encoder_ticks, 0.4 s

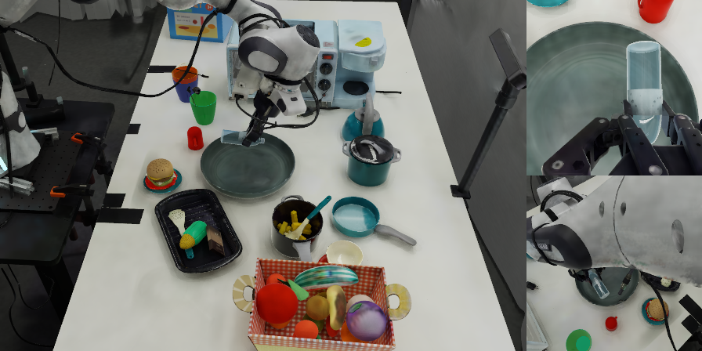R joints 10 49 -7 -81 10 106 7, 605 72 70, -41 5 -91, 13 99 -1, 33. Camera 666 -1040 975, -1 73 -68, 100 2 1
2163,2605,1968,1123,2164,3256,2132,33

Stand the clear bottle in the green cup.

2163,2611,1968,1132,2165,3261,2132,0
